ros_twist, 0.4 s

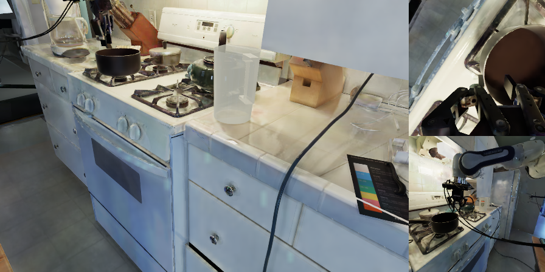R 667 286 162, 3 5 -100, 81 59 6, 38. Camera 138 -766 362, 63 61 -48, 70 -71 2

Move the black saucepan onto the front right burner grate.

twist: {linear: {x: 0.005, y: 0.002, z: -0.001}, angular: {x: 0.01, y: 0.01, z: 0.00}}
gripper: {position: 0.038}
